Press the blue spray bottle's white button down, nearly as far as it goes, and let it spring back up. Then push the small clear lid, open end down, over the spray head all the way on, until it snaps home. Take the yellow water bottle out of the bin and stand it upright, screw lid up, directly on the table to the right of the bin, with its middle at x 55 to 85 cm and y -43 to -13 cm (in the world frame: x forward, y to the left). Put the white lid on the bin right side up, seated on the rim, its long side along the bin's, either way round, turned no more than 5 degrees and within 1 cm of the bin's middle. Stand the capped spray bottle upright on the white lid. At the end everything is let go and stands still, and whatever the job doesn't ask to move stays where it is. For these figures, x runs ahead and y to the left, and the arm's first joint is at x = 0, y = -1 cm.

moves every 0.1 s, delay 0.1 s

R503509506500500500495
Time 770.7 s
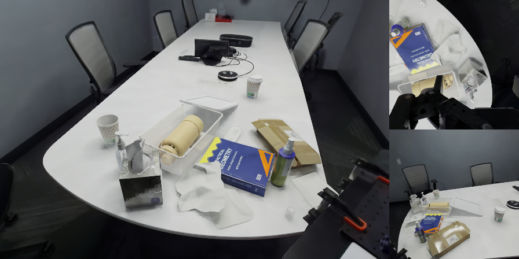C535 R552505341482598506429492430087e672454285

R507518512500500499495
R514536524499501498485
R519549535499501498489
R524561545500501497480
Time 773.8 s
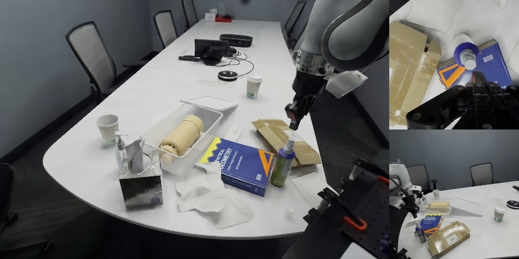C535 R581592391500600500422500437000e630441331

R502501497
R502502497
R501501498
hold
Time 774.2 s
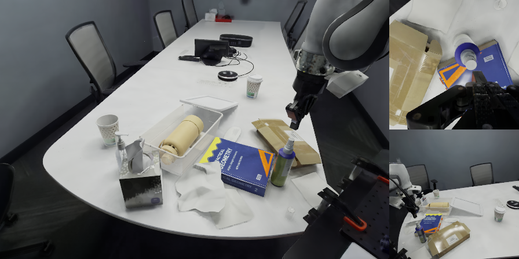C535 R581592391500600500422500437000e630441331

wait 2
R499511501
R498522503
R498528503
R498533503
R497529503
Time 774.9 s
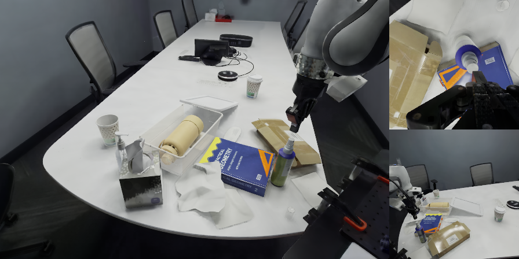C535 R581595391501600500423500436000e628442334

R496523503
R495517504
R494513505
R493511506
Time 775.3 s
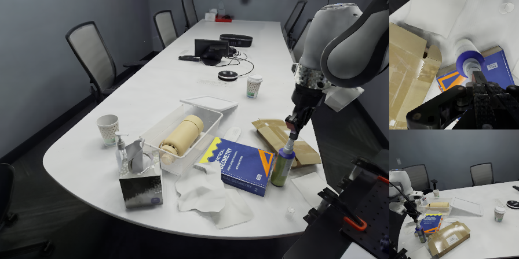C535 R582601390501600499424500435000e625444339

R493511506
R493511505
R494512504
R496511501
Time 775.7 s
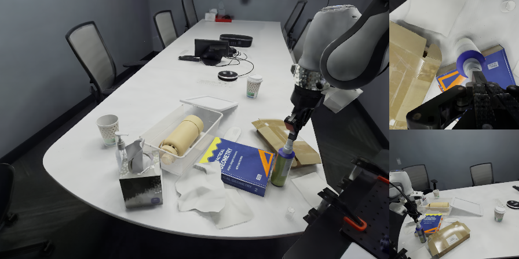C535 R582601391500600500424500435000e625444340

R498510499
R499510499
R498510499
R498510499
R498510499
R498510499
R498510499
R499510498
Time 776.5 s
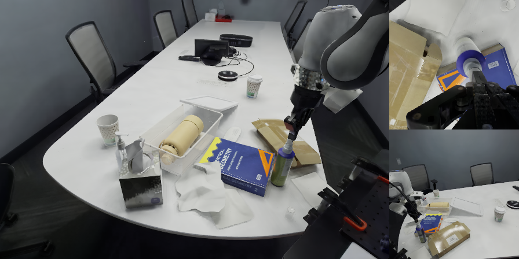C535 R582601391500600500423500436000e624444340

R499509498
R499506499
R499503500
R499502500
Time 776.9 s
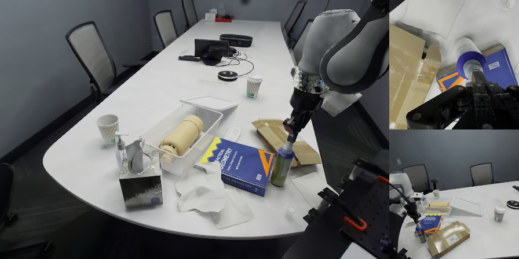C535 R582603390500600500422500437000e624445342

R499502500
R499502500
R499502500
R499502500
R499502500
R499502500
R499502500
R499502500
R499502500
R499495500
R499489500
R499482500
R499475500
R499467498499499499514
R499460497
R496461488496499497510
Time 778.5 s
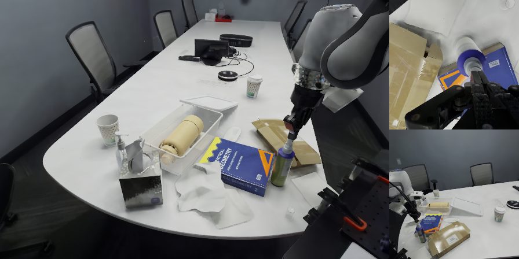C535 R582600391501600500422501438008e625444339

R493463481494498496500
R488480467492498495508
R484496457491498494509
R482517445489499492520
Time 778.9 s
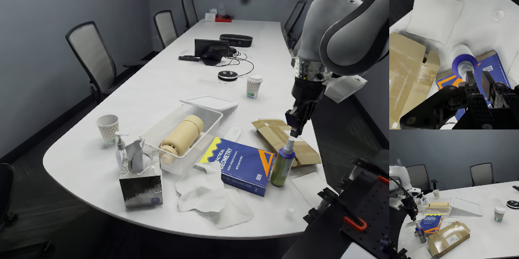C535 R581595386506600495422501437019e627442334

R480532438487500491513
R481546440486501490523
R482556446485501489514
R484561464487501492520
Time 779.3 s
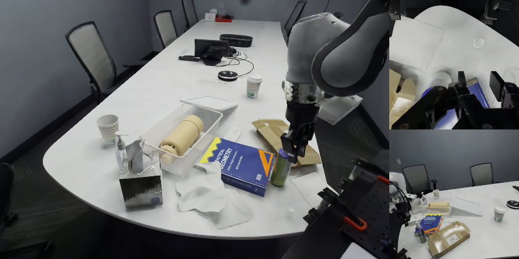C535 R578606368515597484423501436041e619445339

R485564479490501494510
R489559489494501497507
R493553494497500498500
R495538497
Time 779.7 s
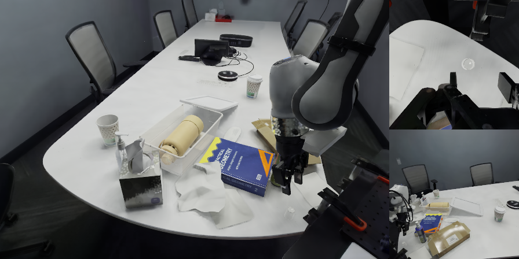C535 R577624359521594474422500437056e605457354

R495525500
R494507503
R494494505
R494488506
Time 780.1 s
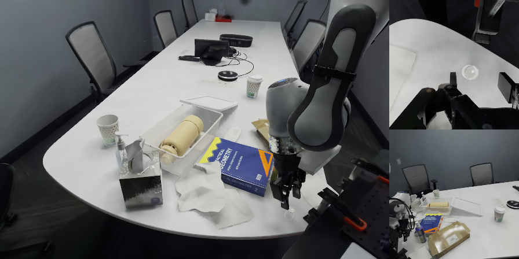C535 R578635357522593472422499437056e598465361

R493486507
R494486507
R494486507
R494486506
R494486506
R495487505
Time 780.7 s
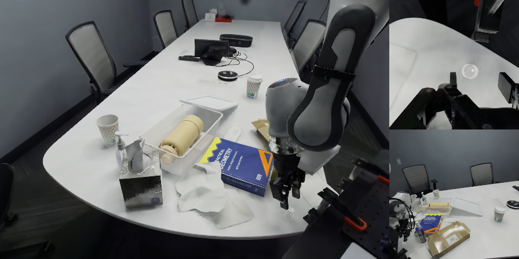C535 R578634357522594472422499437056e598465360

R498489503
R501493500
R503496498
R504499497
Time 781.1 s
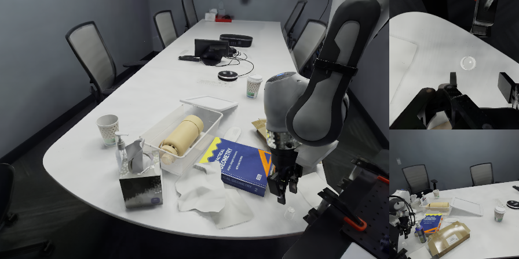C535 R576631359522594474423500436056e599463358

R503501498
R502502498
hold
hold
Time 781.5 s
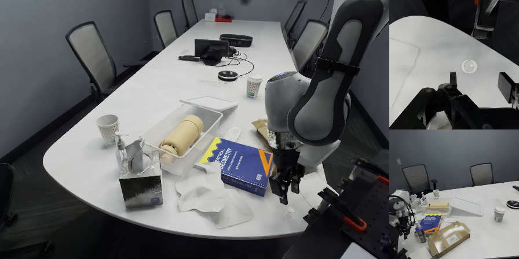C535 R577631358522594474423501436056e599463358

R499502500
R498502500
R498502500
R498502500
R498502500
R498502500
R498502500
R500514499
R501526497
R502534496
R503537495
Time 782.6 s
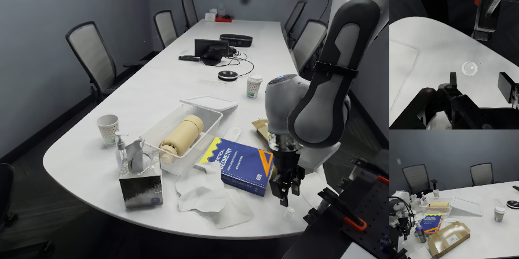C535 R578634358522594473423500436056e598465359

R503534496
R503530497
R501524499
R500519500
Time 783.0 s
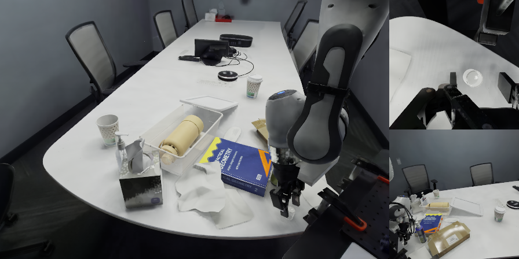C535 R580642355523593473423500437056e593472363

R499510501
R499502502
R499499503
R499498504
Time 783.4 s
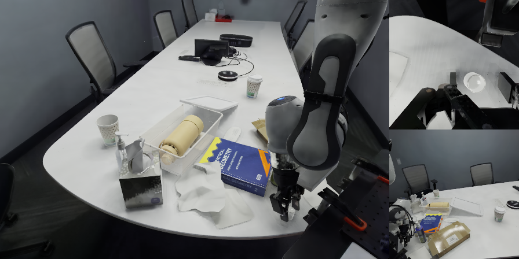C535 R580645355523593472423500437056e591475364

R499498504
R499498503
R499498503
R499498503
R499498503
R500498502
R500498501
R501498500
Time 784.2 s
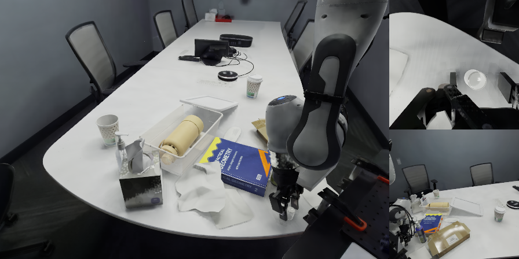C535 R579645355522594473423500437056e591475364

R501498500
R501498499
R502499499
R502499499
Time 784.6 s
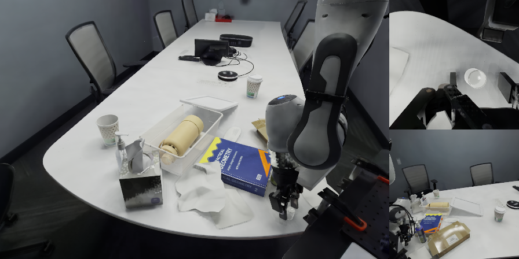C535 R579645356522594474423500436056e591474364

hold
hold
hold
hold
R499500500500500500460
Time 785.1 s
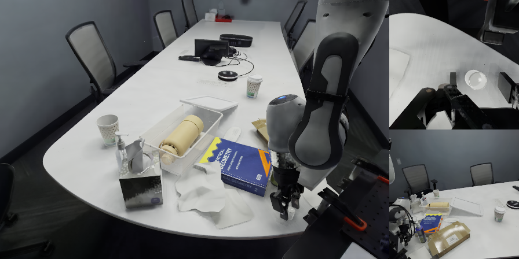C535 R580645355522594474423500436056e591474364

R499500500500500500460
R499500500500500500460
R500501500500500500460
R500501500500500500468
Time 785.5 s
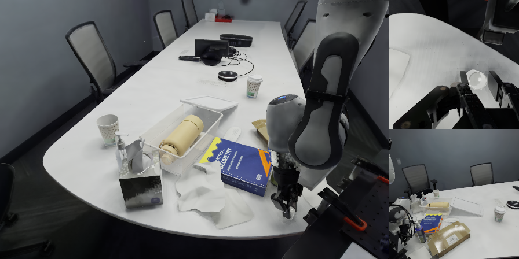C535 R580645355522594474423500436028e591474364

R500501500500500500476
R500501500500500500476
R500501500500500500476
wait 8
R500490500
R500479500499499501490
R501457502498495504490
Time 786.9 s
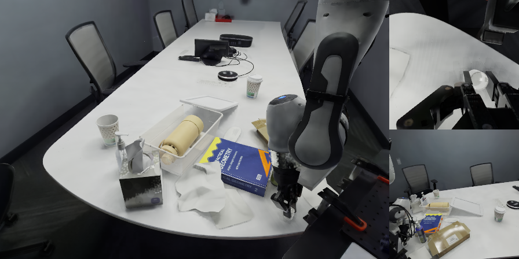C535 R580644356522594474423500436024e592473363

R503436503497492506490
R511421511495487509490
R520414521494483511490
R528413534494480513490
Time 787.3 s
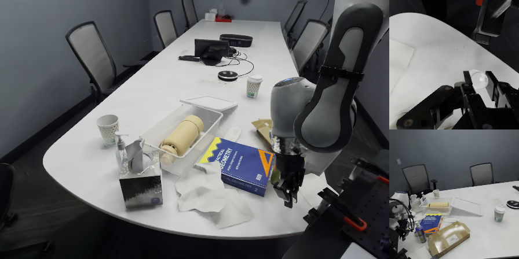C535 R578631357518595474428494431024e602463359

R532416541494479514490
R528420547494478514490
R522424548494477515490
R510432547494479514490
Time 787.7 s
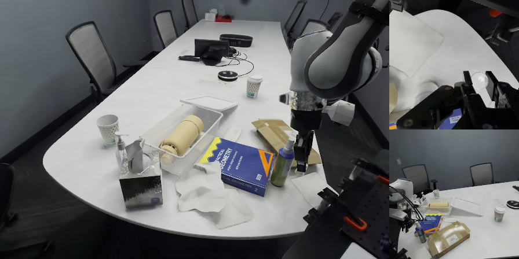C535 R586609371511595471445482419024e622448348

R500440547494481513490
R491455543495484511490
R486468540494487510490
R485490532494491508490
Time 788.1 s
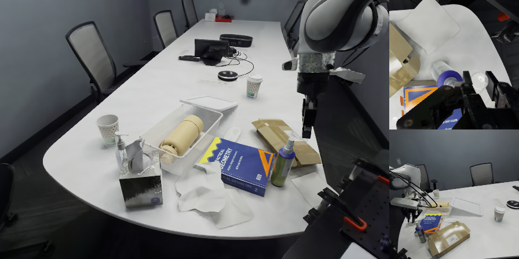C535 R587593386506595471462475411024e628443338

R486507526494494506490
R489518516495496505490
R493522509495497503490
R497515505496497503490
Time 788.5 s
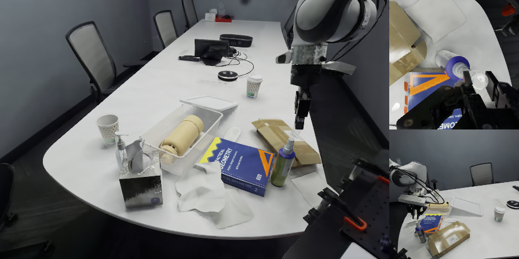C535 R584592392504595469467472410024e628444343

R500505502498497503490
R500500503499497503490
R500497504499498503490
R500497504499498503490
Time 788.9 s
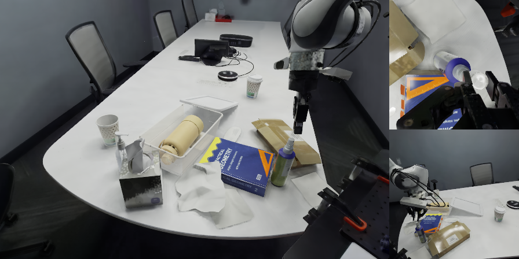C535 R585595391504594467467470411024e627446346

R500497504499498503490
R500497504499498503490
R500497504499498503490
R499497504
R497497502
R496497500
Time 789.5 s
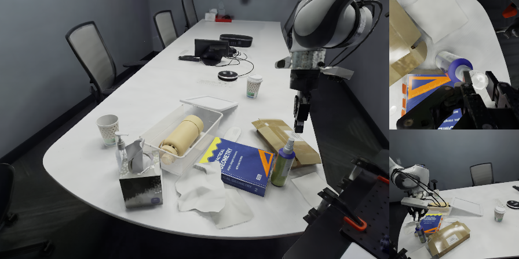C535 R585595392503594467469469410024e627446346

R496498498
R497499497
R499499498
hold
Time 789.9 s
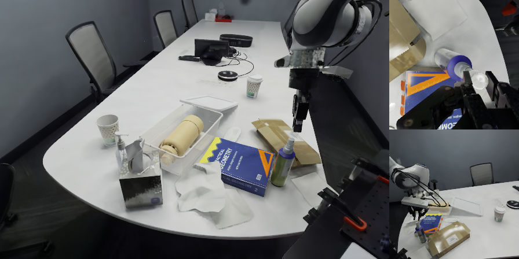C535 R584595392502594466470469410024e627446346

hold
hold
hold
hold
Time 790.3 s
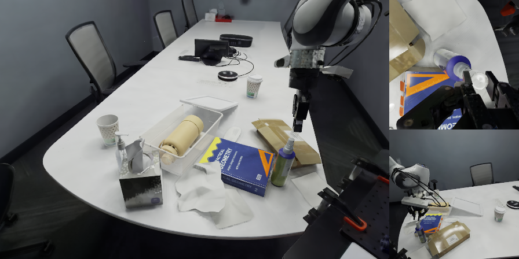C535 R584595392502594466470468410024e627446347

hold
R498507501
R497514503501500499490
R496517503
R495518503
R494516503
R493512502
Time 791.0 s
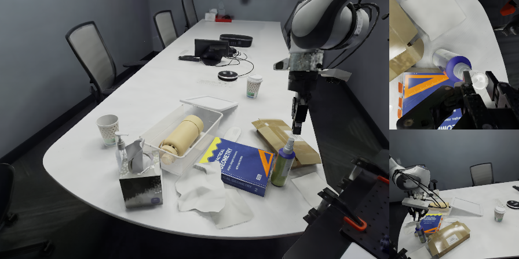C535 R584597392502594465470467411024e627447349

R492509501504500496490
R491507500506500494490
R491508499511500488490
R492508499515500483490
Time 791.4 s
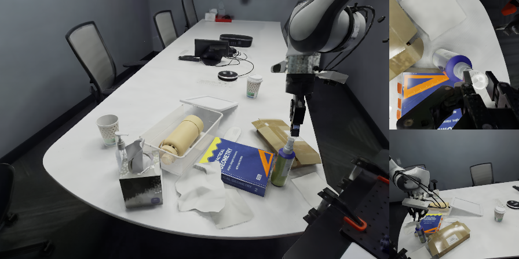C535 R583598391505594466469469410024e626447350

R493510499517500481490
R495512499517501481490
R497513501515501484490
R499515503513501486490
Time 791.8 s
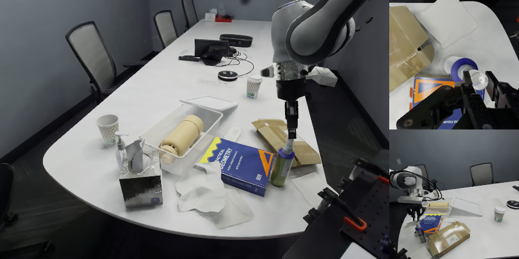C535 R581599390523595480466488407024e622447348

R502510502509501491490
R504505500505501495490
R504503500503501497490
R504502501503501498490
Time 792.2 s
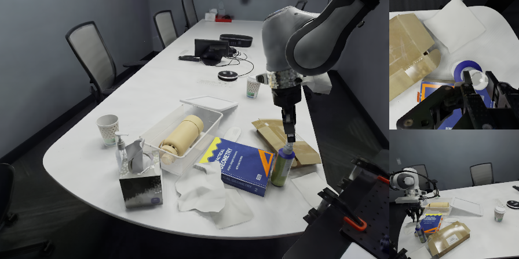C535 R582601390531594486465497406024e620448349

R503502501503500498490
R502501500503500498490
R502501500503500498490
R502501500503500498490
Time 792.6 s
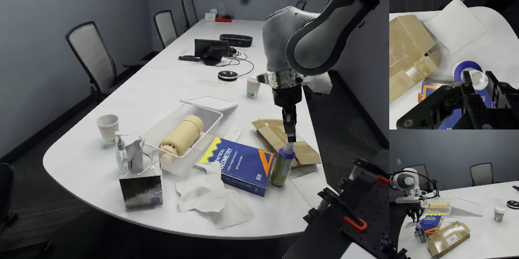C535 R582601390531594486465498407024e620448349

R501501499
R501501499
R501501499
hold
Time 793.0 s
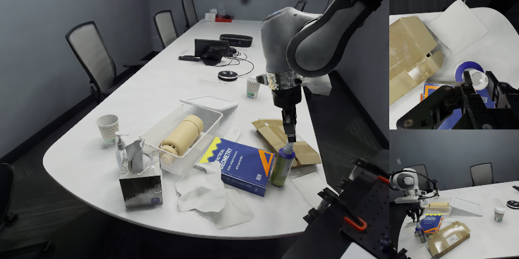C535 R582601390533594488465500406024e619448349

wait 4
R497506502
R495511504
R494514503
R494516502
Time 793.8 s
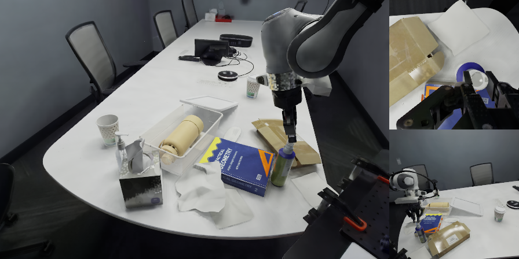C535 R583602391533594489465501406024e619449349

R495515502
R495514503
R497510502
R499508500
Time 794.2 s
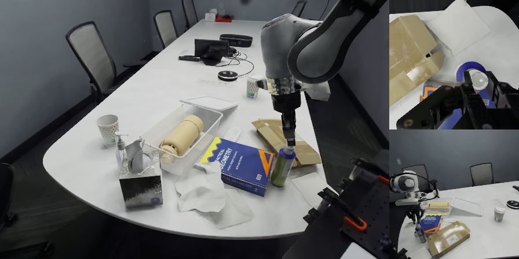C535 R583605390533594489465501406024e618450351

R499506500
R498505500
R498505500
R498505500
R498505500
R499505500
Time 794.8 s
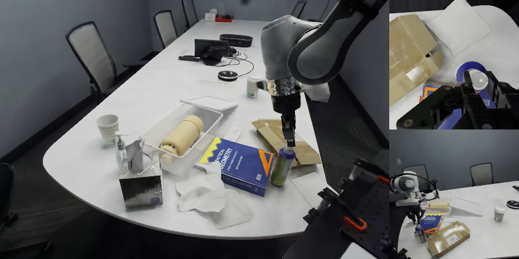C535 R583605390533594489465501406024e618450351

R499505499
R499504499
R499504499
R499504499
R499504499
R499504499
R499504499
R500504499499500500533
R500504499499500500533
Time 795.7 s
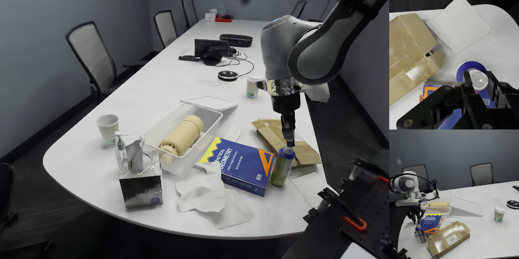C535 R582605390532594489465501406024e618450352

R500504499499500500532
R499502500500500500523
R498497503500500500513
R498494504
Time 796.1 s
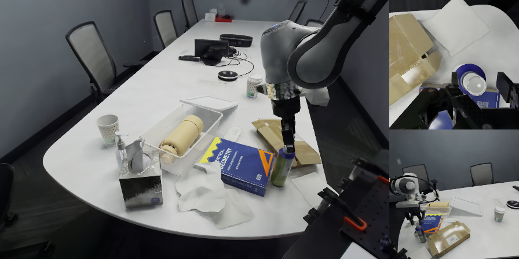C535 R583608389532594487465500406054e617451353

R498494504
R500495502
R502495500
R502496499
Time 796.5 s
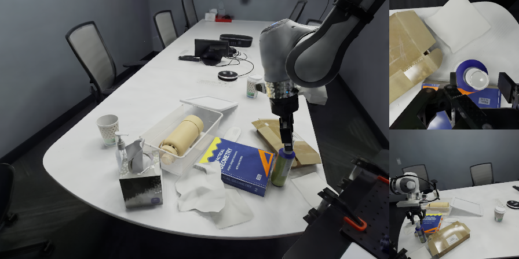C535 R582607390532594488464500407056e617451353

R503496498
R502496499
R501497499
R501498498
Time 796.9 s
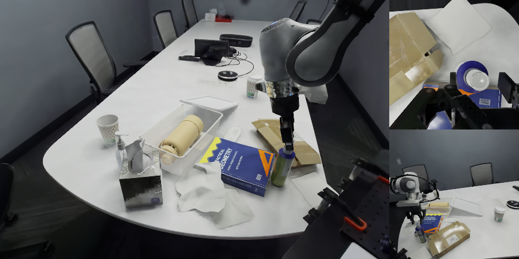C535 R582607391532594488464501407056e617451353

R500499498
R500500498
R500501497
R500501498
R500501498
R500501498
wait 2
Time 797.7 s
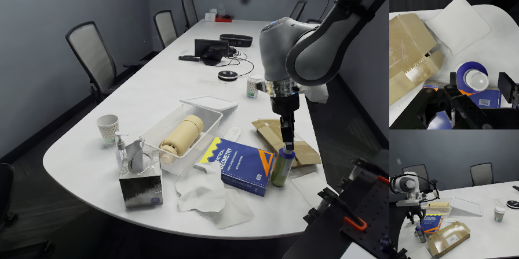C535 R582606390533594488465501406056e617451352

hold
hold
hold
R500489500
R500477500
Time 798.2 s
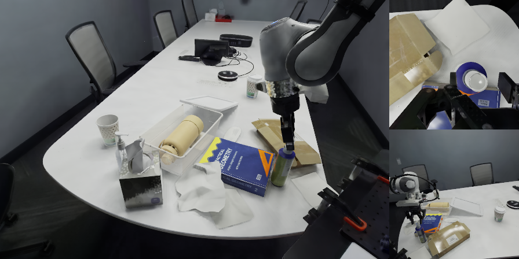C535 R582606390533594488465500406056e617450352

R493467502501495501500
R487461505501490502500
R466466509501480505507
R447474513500473507507
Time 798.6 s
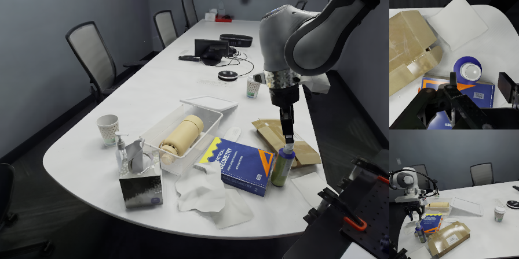C535 R579599391531594490471499404057e619448347

R428487516499467508509
R417497519498463509500
R411508522498460509507
R408516526498459510505
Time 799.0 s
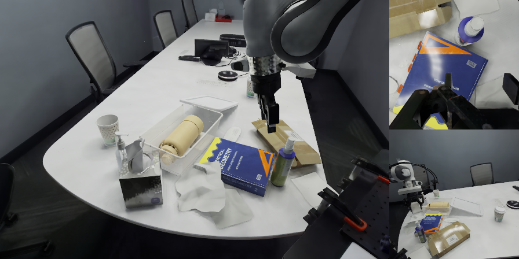C535 R559591393524597499504498400067e617448345

R406522528498458511509
R405524529498458511500
R404524530499458511507
R403524529499459511500
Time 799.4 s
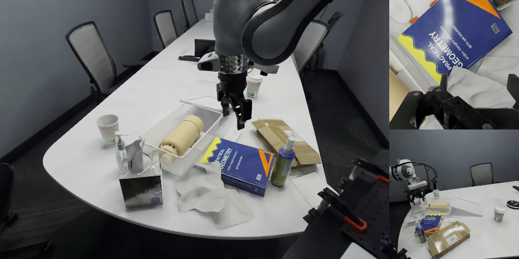C535 R534593398512599505546499411076e609455354

R402526529499460511508
R401528529499461511500
R404535529499466510507
R408541529499469509500
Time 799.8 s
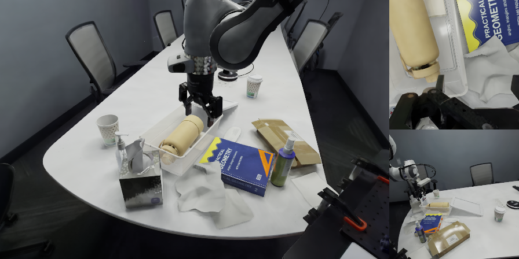C535 R508596404499600506578505438084e600466363

R423548526499480506500
R437553524500489504500
R457549520500495501500
R472542517
